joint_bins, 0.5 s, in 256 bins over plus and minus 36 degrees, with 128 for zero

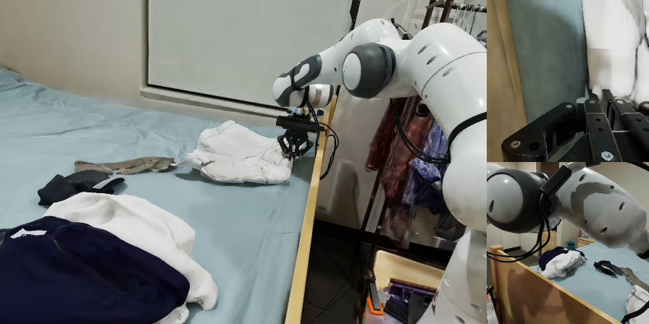R joints -48 59 -7 -63 8 121 29, 470 -607 48, -1 1 -100, 99 11 -1, 9. Camera 195 526 522, 35 -85 -40, -90 -42 11

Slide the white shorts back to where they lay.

129 128 128 127 128 129 128 2
